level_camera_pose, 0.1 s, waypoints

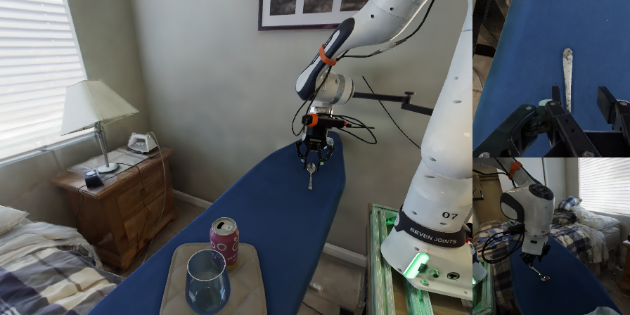R 272 413 762, -16 90 -40, -96 -4 29, 43. Camera 454, -1 43 90, 100 1 0
R568603441484590460404496529043

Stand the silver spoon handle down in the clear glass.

R569604444483589458404496529044
